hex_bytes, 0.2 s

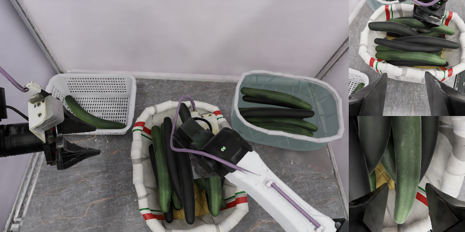R 111 668 205, 12 92 37, 98 -18 13, 53. L -170 474 209, 90 32 29, 32 -2 -95, 53. Camera 888, 1 87 49, 100 -1 0

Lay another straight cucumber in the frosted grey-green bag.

7B57F28C27A27757DA605800800800800800800620
